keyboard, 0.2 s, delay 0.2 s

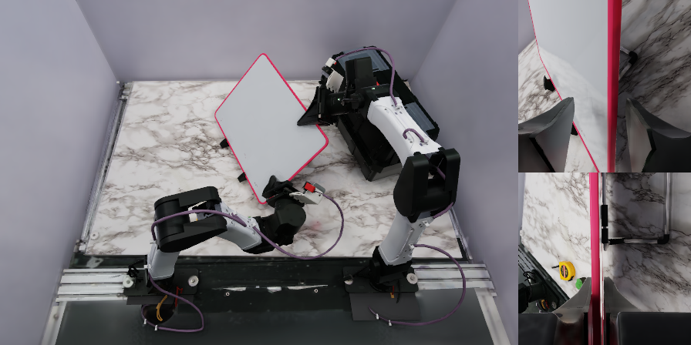R 127 726 602, -75 57 34, 66 70 29, 5. L 64 836 459, 16 9 98, 77 62 -18, 44. Camera 946, 0 86 51, 100 0 0

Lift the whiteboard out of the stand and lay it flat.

R> x5 L> x1
